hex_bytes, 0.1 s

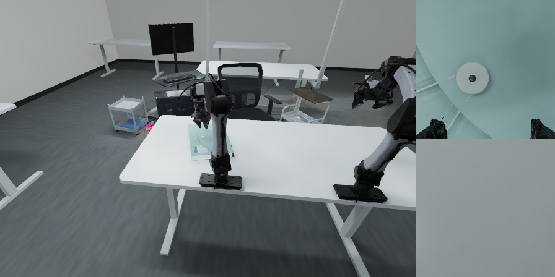R 749 399 887, 4 88 48, 100 0 -9, 94. L -25 592 1020, 11 98 19, 89 -1 -45, 41. Camera 715, 0 55 83, 100 0 0

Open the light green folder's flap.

8008008008008008000007F08068317F97FA7FF936
